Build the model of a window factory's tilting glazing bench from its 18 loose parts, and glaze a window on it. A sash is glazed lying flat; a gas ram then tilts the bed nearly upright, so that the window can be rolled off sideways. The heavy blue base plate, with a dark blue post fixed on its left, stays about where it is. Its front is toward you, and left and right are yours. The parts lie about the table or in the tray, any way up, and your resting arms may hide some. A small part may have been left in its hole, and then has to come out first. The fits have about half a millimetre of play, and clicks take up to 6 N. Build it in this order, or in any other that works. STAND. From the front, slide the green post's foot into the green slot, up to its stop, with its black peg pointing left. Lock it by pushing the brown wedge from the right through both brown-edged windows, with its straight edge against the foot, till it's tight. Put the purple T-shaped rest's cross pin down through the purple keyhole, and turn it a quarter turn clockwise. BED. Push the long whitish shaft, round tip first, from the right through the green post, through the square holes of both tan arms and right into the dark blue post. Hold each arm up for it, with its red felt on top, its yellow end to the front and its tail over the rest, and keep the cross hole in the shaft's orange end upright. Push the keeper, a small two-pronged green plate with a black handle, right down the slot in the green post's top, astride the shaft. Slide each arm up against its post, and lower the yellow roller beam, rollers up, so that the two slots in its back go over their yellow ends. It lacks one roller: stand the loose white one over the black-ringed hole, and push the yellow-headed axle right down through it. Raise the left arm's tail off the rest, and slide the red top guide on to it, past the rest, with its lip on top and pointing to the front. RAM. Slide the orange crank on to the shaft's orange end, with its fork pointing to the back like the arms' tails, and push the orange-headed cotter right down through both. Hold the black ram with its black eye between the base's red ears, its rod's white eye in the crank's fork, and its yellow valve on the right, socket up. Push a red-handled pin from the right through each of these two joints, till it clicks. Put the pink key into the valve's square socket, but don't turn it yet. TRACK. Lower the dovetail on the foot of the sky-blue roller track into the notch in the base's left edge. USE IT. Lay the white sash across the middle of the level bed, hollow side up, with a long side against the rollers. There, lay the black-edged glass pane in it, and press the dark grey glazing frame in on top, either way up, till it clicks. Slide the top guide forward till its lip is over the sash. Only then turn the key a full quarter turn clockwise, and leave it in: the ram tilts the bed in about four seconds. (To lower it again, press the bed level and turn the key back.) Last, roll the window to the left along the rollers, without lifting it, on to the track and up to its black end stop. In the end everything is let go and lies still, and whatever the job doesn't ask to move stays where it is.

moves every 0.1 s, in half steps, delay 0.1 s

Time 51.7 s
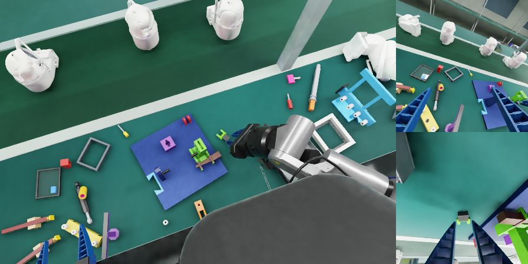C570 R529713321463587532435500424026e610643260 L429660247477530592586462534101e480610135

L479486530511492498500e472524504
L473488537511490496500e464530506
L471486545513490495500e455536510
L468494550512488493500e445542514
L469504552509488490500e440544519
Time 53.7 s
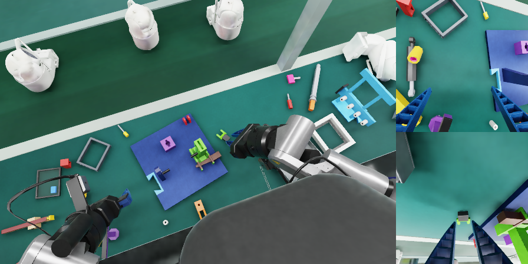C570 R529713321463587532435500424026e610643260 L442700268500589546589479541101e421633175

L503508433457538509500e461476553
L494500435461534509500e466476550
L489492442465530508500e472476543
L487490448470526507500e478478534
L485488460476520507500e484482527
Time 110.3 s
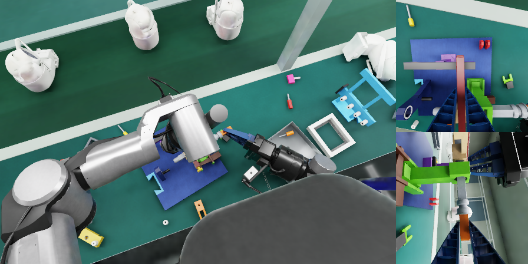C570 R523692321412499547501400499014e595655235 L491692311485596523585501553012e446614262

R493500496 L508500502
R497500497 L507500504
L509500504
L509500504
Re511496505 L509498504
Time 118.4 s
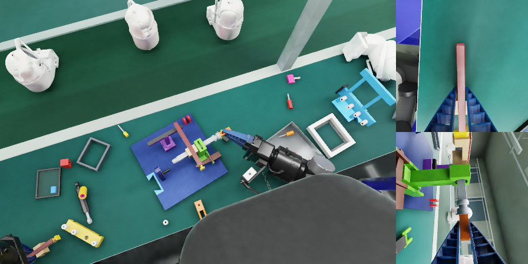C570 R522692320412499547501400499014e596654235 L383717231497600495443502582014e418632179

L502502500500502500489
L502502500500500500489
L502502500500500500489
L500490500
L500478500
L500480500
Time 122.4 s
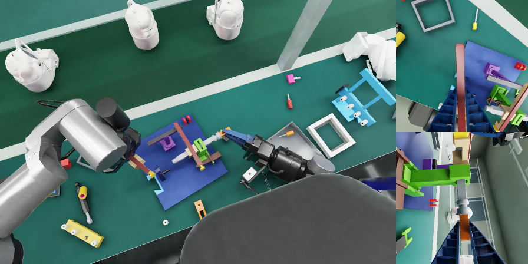C570 R522692320412499547501400499014e596654235 L460682296496599513564493576012e417613240

L581512504510540521490e549476563
L562510500508534518490e542476549
L542508497507526516490e533480536
L522504501504516509490e522488521
L508502502501506504490e508494508
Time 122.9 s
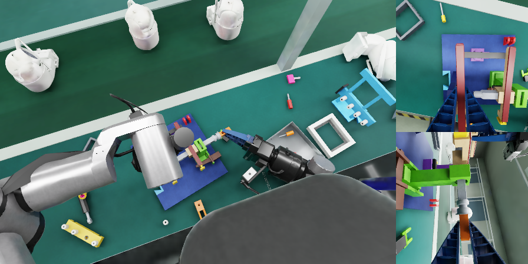C570 R522692320412499547501400499014e596654235 L476684297486596522584500554012e428608253

hold
hold
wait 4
L500506500
L500510500
L500512500499500498490
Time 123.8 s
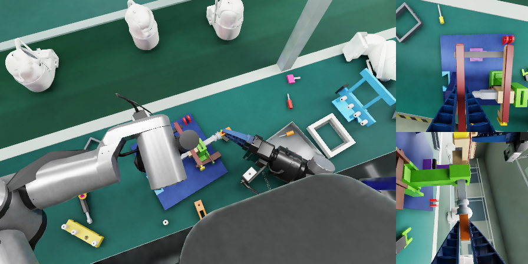C570 R522692320412499547501400499014e596654235 L477685297484596523585501553012e429608254

L500512500
L500512498
L500512498
L500510498
L500510500
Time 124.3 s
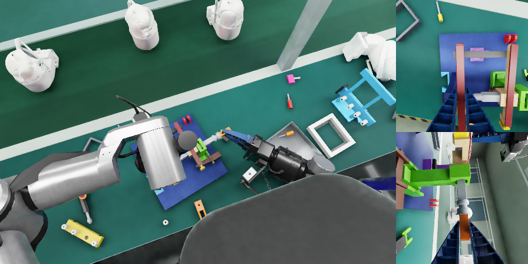C570 R522692320412499547501400499014e596654235 L477687297485596522585501553012e429609254

L502510500
L502508499
L502508499e501496502
L502508500
L500506500
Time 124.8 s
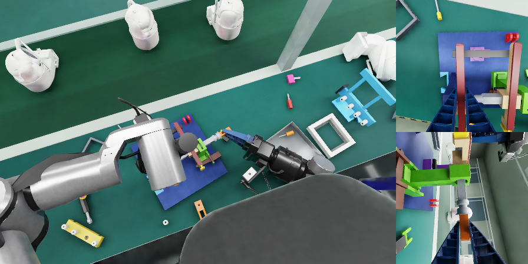C570 R522692320412499547501400499014e596654235 L477689297485596522585501553012e429610254

L500506500
L500506500
L500508500
L502508499
L502510499
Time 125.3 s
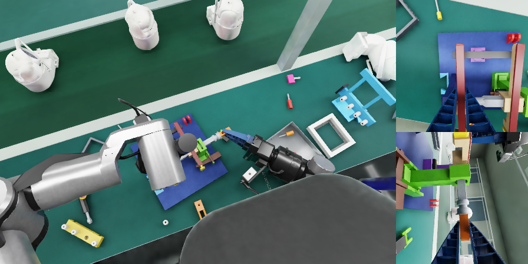C570 R522692320412499547501400499014e596654235 L477691297485596522585501553012e429610254

L502508499
L500504500
hold
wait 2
R495500497
R491500496
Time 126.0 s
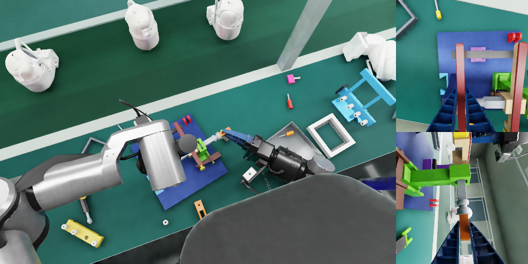C570 R522692320412499547501400499014e596654235 L477692297485596522585501553012e429611253

R488500491
R488500491
R490500491
R491500494
R490500491
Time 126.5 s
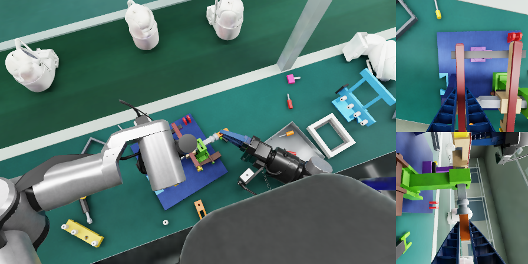C570 R520692319412499547500400499014e596655234 L477692297485596522585501553012e429611253

R490500491
R492500492
R491500494
R491502494e508498502
R493502494e510496502
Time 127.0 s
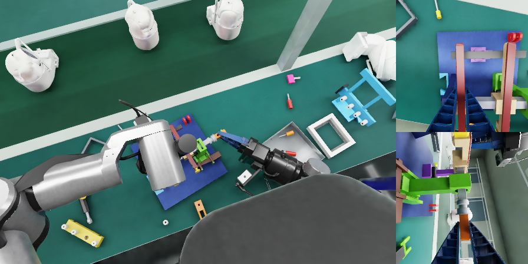C570 R518692318412499547501400499014e595655233 L477692297485596522585501553012e429611253

R493502494
R493500494
R493498494
R491500494
R491500494
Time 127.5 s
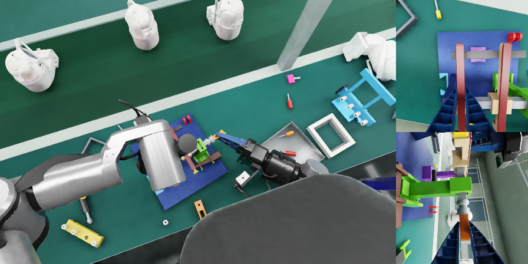C570 R517692317412499547501400499014e596654233 L477692297485596522585501553012e429611253

R491500494
R493500494
R491500494
R495500495
R497500495
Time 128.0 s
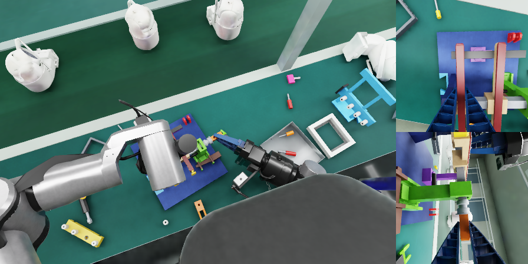C570 R516692316412499547501400499014e596655232 L477692297485596522585501553012e429611253

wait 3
R495500497 L498500500
R493500494 L497500497
R493500494 L495500497
R493500496 L494500499
R493500496
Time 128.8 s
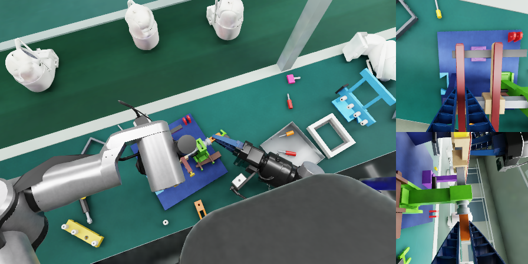C570 R514692315412499547501400499014e595655232 L476692297485596522585501553012e429611253

R493500496
R493500494
R493500494
R495500497e509498504
R495500497e511496505
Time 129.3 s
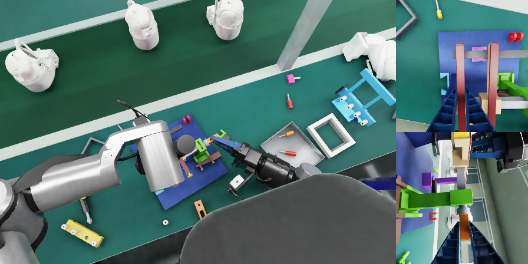C570 R513692314412499547501400499014e595655231 L476692297485596522585501553012e429610253

R495500497
R493500496
R493500496
R495500497
hold
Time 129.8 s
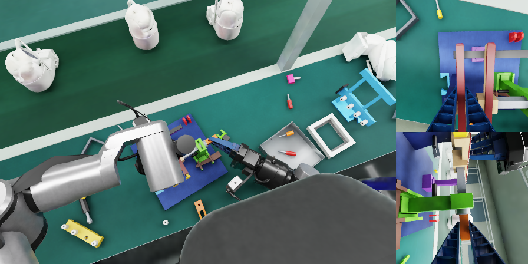C570 R512692314412499547501400499014e595655231 L476692297485596522585501553012e429610253

hold
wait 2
R497500497 L500500500500500500514
R495500497 L500500500500500500507
R493500496 L500500500500500500505
R497500497
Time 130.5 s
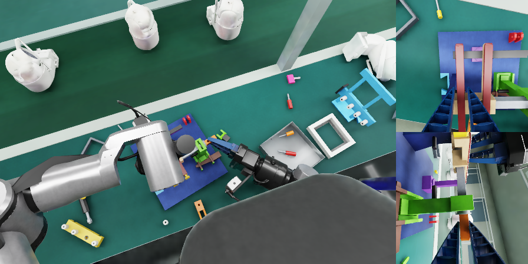C570 R511692313412499547501400499014e595655231 L476692297485596522585501553020e429610253

R497500497
R495500497
R493500496
R495500497
R497500497
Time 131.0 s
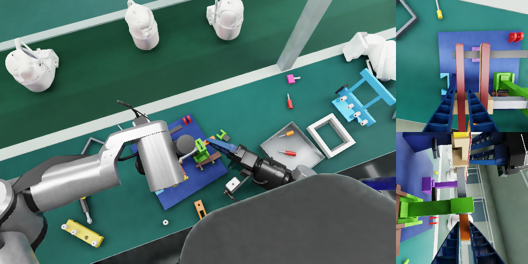C570 R510692313412499547501400499014e595655231 L476692297485596522585501553019e429610253

R497500497e507498504
R497500497e507498506
R495500497
R497500497
R497500497
R497500497
R497500497
R497500497
R497500497
R497500497
R497500497
R497500497
R497500497 L500500500500500500509
R497500497 L500500500500500500509
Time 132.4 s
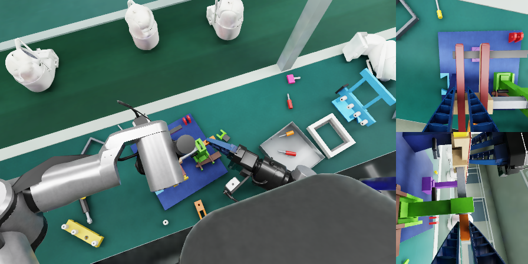C570 R510692313412499548501400499014e595655231 L476692297485596522585501553021e429610253

R497500497 L500500500500500500506
R497500497
R497500497
R497500497
R497500497 L504500501500500500540
R497500497 L507500504500500500540
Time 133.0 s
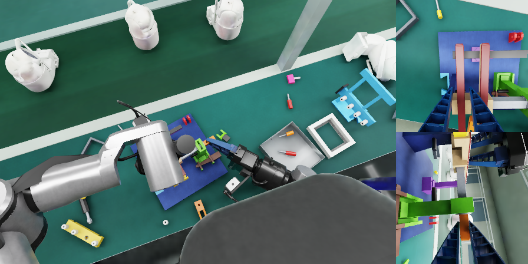C570 R510692313412499548501400499014e595655231 L476692297485596522585501553034e429610253

R497500497 L509500506500500500540
R497500497 L509500506500500500540
R497500497 L509500504500500500530
R497500497 L509500504500500500515
R497500497 L505502503
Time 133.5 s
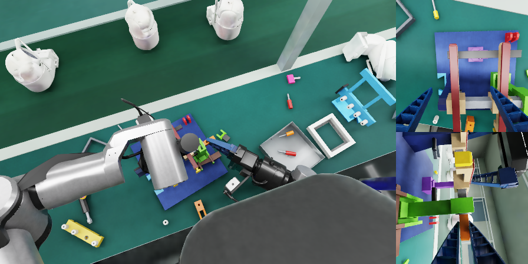C570 R510692313412499548501400499014e595655231 L478692298486596522585500552098e430611254

R497500497 L505502503
R497500497 L505500503
R497500497 L505500503
R497500497 L503500503
R497500497 L505500503
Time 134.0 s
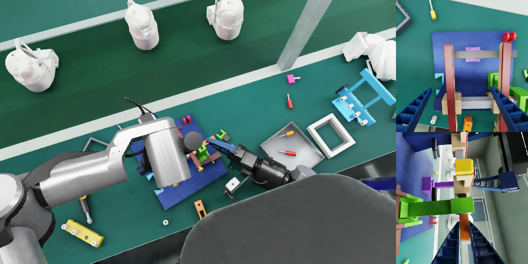C570 R510692313412499548501400499014e595655231 L480692299486596523585500552100e432611255

R497500497 L505500503
R497500497 L505500503
R497500497 L505500503
R497500497 L505500503
R497500497 L505500503
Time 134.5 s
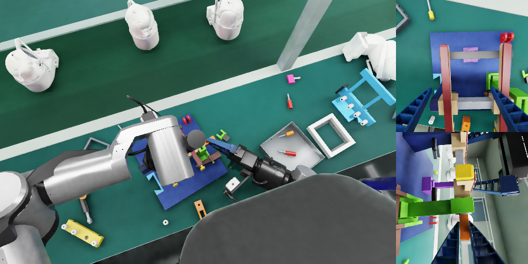C570 R510692313412499548501400499014e595655231 L481692300486596523585500553100e433611256

R497500497 L505500503
R497500497 L507500504
R497500497 L508500502
R497500497 L506500501
R497500497 L506500501
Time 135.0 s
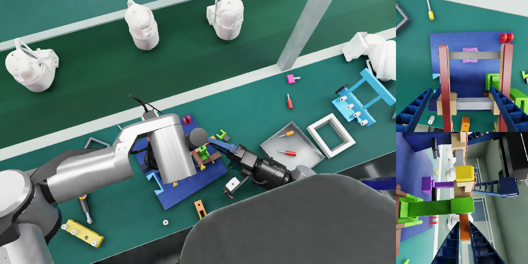C570 R510692313412499548501400499014e595655231 L481692300485596522585501553100e434611257

R497500497 L506500501
R497500497 L506500501
R497500497 L506500501
R497500497 L506500501
R497500497 L506500501
R497500497 L506500501
R497500497 L506500501
R497500497 L506500501
R497500497 L506500501
R497500497 L506500501
R499500498500500500514 L511492505
R500500500500500500507 L515484506
R500500500500500500505 L517478508
R505500505 L515478508
R514500501 L513480507
R519500496 L511482507
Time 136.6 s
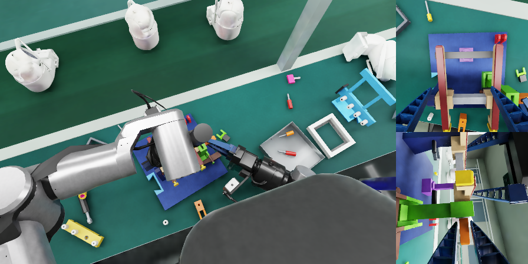C570 R510692312412499547501400499021e596654231 L484688301485596522585501552100e435610258

R524502495 L507486506
R521500497 L503488503
R521498499 L500490500
R521496499 L500490498
R516498500 L499492498
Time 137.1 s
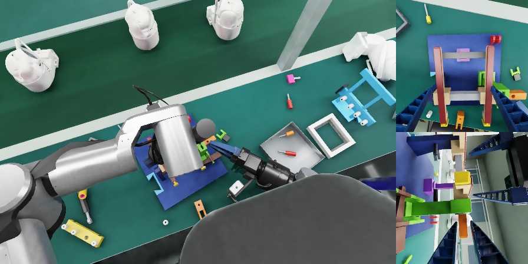C570 R513692310412499547501400499021e597654229 L485685302486596522585501553100e436608259

R514498501 L495496497e496486501
R512496503 L491498494e494486501
R512496503 L491500494
R511496505 L493500494
R511498505 L493502494
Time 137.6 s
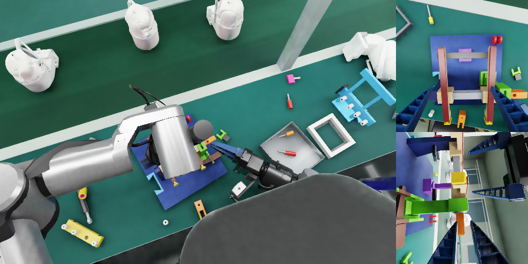C570 R514691309412498547501400498021e599653228 L483684302485596523585501553100e435606259

R511498505 L494502492
R509498504 L494502492
R509498504 L493502494
R509498504 L493502494
R511500505 L495502495
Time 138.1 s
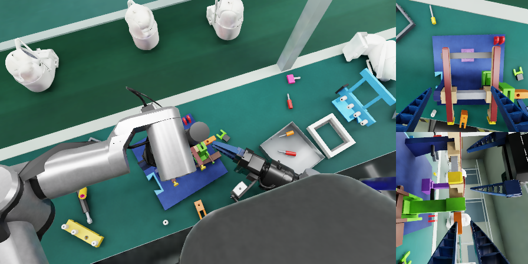C570 R514690309412498547501400498021e600653228 L482684301485596523585501553100e433606258

R511500505 L495502495
R509498504 L495502495
R509500504 L497500495498500500460
R509502504 L499498496498500500460
R509502504 L501494496500498500460
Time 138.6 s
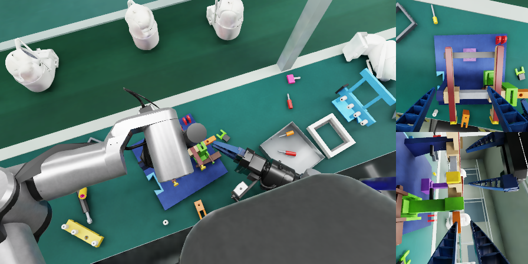C570 R515689309412499547501400499021e600652227 L481684300486596522585501552078e432605257

R507502504 L502492499500498500468
R505500503 L502496500500500500481
L500498500500500500492
hold
hold
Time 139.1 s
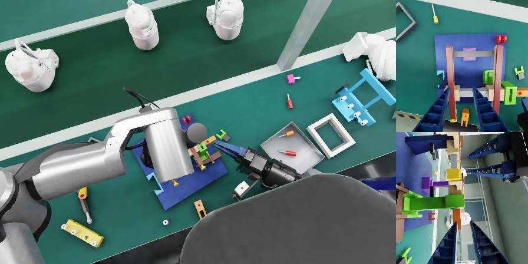C570 R516689310412499547501400499021e600652227 L481683299485596522585501553038e432605257

hold
L498498508502498499500e500504500
L494492534507492496500e499510496
L485484564512482493500e499522494
L469478591517472490500e500534490
L444478602519462488500e498542483
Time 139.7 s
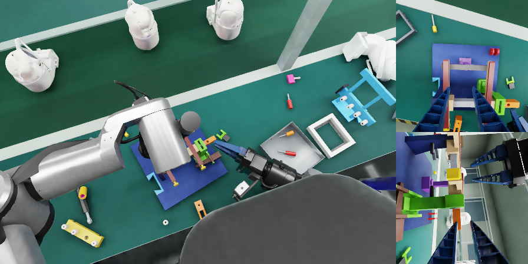C570 R516689310412499547501400499021e601652227 L479680309487595528580494560038e432608256

L407484600517452488500e495548478
L372498583513446489500e496552474
L339518555508438492500e495554468
L317542517499434494500e496556464
L309566472491434494500e496554462
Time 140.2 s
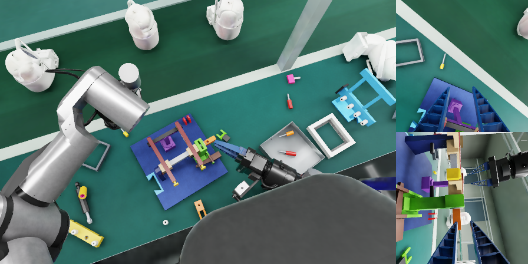C570 R516689310412499547501400499021e601652227 L448679330479592533545479587038e431620250

L315586431485436492500e495552458
L335598398479442493500e497548458
L363598380475448494500e500540463
L400588380477458495500e499532467
L435568401481470494500e500526473
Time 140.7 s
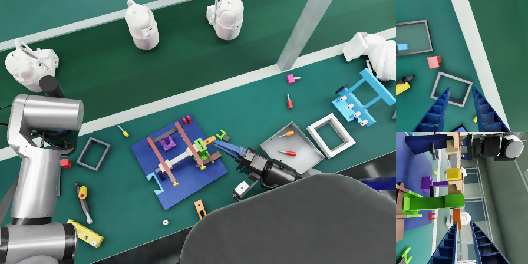C570 R516689310412499547501400499021e601652227 L406700310472596506496493600038e430631241

L466542435489482495500e500516484
L490518473497492497500e500508492
L497506493
hold
hold
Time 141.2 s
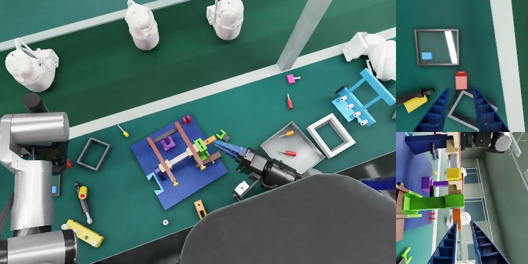C570 R516689310412499547501400499021e601652227 L399707299475597496485500599038e430634238

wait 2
R499498498505498497500e502500500
R492486490518492492500e505498503
R487472478537484484500e511496505
R481462467555476476500e519492508
R481458457571470469500e524490510
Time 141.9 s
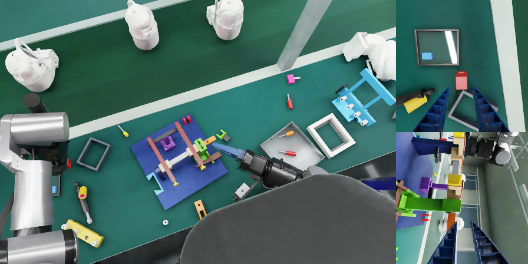C570 R514686306408499540493402480021e602651228 L399707299475597496485500599038e430634238

R482458446582466466500e528486511
R484464437593460462500e530484511
R490478428602454460500e532482514
R502490429606450461500e533480516
R514504431607448461500e533478516
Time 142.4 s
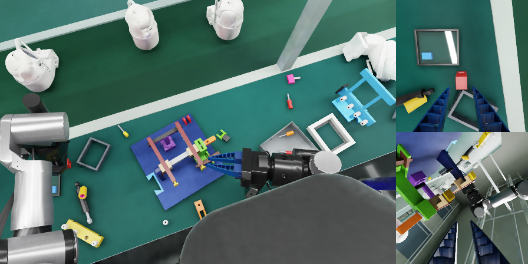C570 R510678291401512508487455412021e609648231 L399707299475597496485500599038e430634238

R524516440607446463500e533476516
R536524451603444464500e531476515
R545528465596444465500e529476517
R550530481590446467500e527478516
R551528491579448469500e524478514
